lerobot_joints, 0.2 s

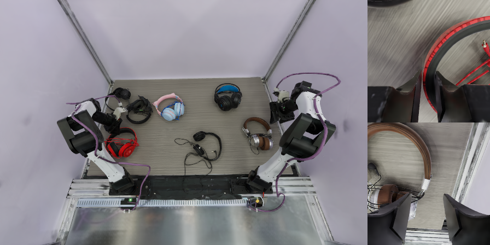R joints -29 105 87 -60 -9 -33, 318 -478 114, 26 3 -97, 8 -100 -1, 50. L joints 27 112 79 -63 25 79, 310 418 40, 11 -43 -90, -78 -60 19, 17. Camera -117 14 855, 51 2 -86, -1 -100 -2
{"right_j1.pos": -29.3, "right_j2.pos": 104.7, "right_j3.pos": 86.9, "right_j4.pos": -60.1, "right_j5.pos": -8.6, "right_j6.pos": -33.0, "right_grip.pos": 56, "left_j1.pos": 27.4, "left_j2.pos": 112.3, "left_j3.pos": 78.9, "left_j4.pos": -62.5, "left_j5.pos": 25.3, "left_j6.pos": 78.8, "left_grip.pos": 19}

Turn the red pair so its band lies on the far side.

{"right_j1.pos": -29.3, "right_j2.pos": 104.7, "right_j3.pos": 86.9, "right_j4.pos": -60.1, "right_j5.pos": -8.6, "right_j6.pos": -33.0, "right_grip.pos": 56, "left_j1.pos": 27.4, "left_j2.pos": 113.0, "left_j3.pos": 77.5, "left_j4.pos": -60.6, "left_j5.pos": 24.7, "left_j6.pos": 79.2, "left_grip.pos": 57}
